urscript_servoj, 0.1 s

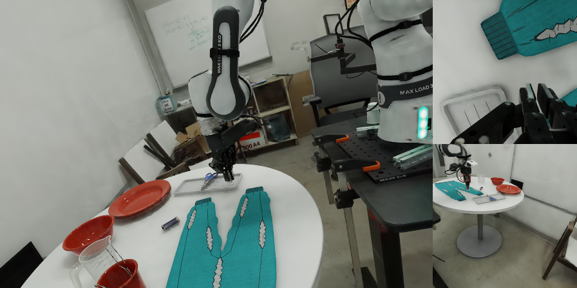R joints -3 29 -3 -135 5 166 19, 505 -62 77, 2 1 -100, 50 87 2, 12. Camera 346 679 439, 21 -93 -30, -95 -11 -30
servoj([-0.0556, 0.5035, -0.0598, -2.3488, 0.0836, 2.8937, 0.3402])
rq_move(220)

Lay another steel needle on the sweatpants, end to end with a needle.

servoj([-0.1547, 0.5577, -0.0352, -2.2465, 0.0287, 2.8223, 0.1498])
rq_move(221)
